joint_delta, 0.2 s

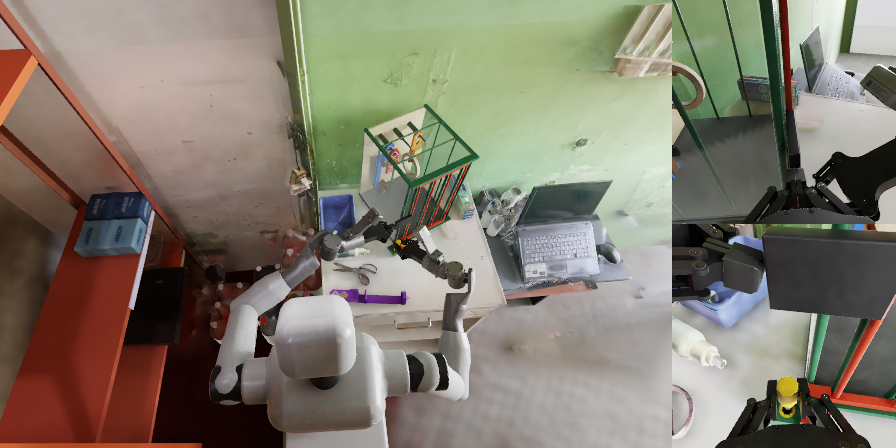R joints -2 27 19 -105 5 36 57, 487 -271 73, 72 56 -42, 61 -79 0, 19. L joints -53 5 59 -84 -48 33 -4, 500 -239 173, 42 -87 -26, -90 -43 0, 0. Camera -133 -25 1241, 52 -1 -85, -5 -100 -1

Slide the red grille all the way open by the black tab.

R496497497506497492497481
